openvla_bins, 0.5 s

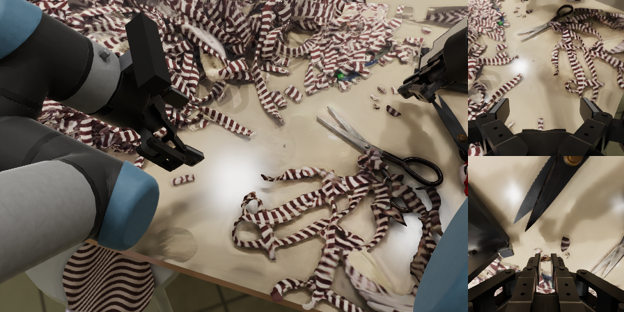R 282 -111 914, -38 23 90, -58 69 -43, 13. L -59 -35 752, 58 30 76, 25 82 -51, 85. Camera 768, 0 -52 -85

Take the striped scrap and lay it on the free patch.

128 130 131 128 128 128 8 117 134 109 125 114 130 254
